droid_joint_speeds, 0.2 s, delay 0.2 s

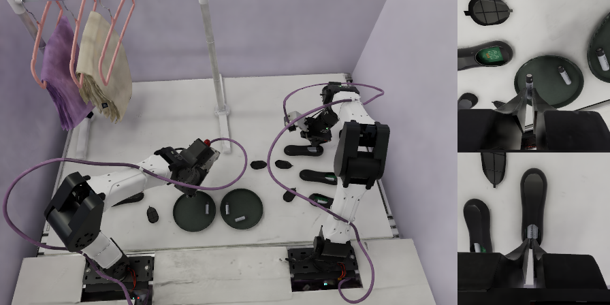R joints -9 118 92 -67 -19 -97, 383 -340 61, 1 33 -95, 100 -3 0, 4. L joints -47 94 63 -44 -7 -11, 221 88 70, 27 -11 -96, -57 -82 -7, 9. Camera -166 -26 967, 50 -1 -86, -5 -100 -1

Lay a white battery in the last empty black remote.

[0.00, -0.02, 0.00, 0.00, 0.00, 0.00, 0.96, 0.32, 0.24, 0.27, -0.28, 0.19, 2.04, 1.00]
